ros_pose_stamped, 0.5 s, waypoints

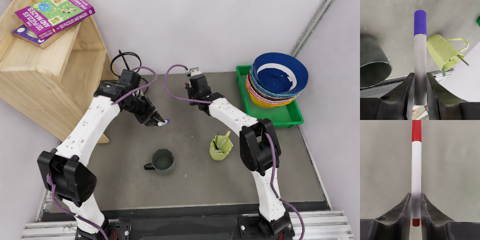R 564 -64 74, 75 19 -64, 24 -97 0, 10. L 372 80 188, 17 -48 -86, 48 -72 50, 14. Camera 12 7 834, 49 -1 -87, -3 -100 -1
right_pose: {position: {x: 0.5635, y: -0.0638, z: 0.0742}, orientation: {x: -0.898, y: -0.108, z: -0.424, w: 0.054}}
right_gripper: {position: 0.0104}
left_pose: {position: {x: 0.3723, y: 0.0799, z: 0.1878}, orientation: {x: 0.928, y: 0.264, z: 0.016, w: 0.263}}
left_gripper: {position: 0.0142}

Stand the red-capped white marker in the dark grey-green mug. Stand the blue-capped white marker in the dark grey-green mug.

right_pose: {position: {x: 0.5668, y: -0.0632, z: 0.0714}, orientation: {x: -0.897, y: -0.107, z: -0.426, w: 0.053}}
right_gripper: {position: 0.0000}
left_pose: {position: {x: 0.2465, y: 0.1026, z: 0.2226}, orientation: {x: 0.819, y: 0.502, z: -0.194, w: 0.199}}
left_gripper: {position: 0.0000}
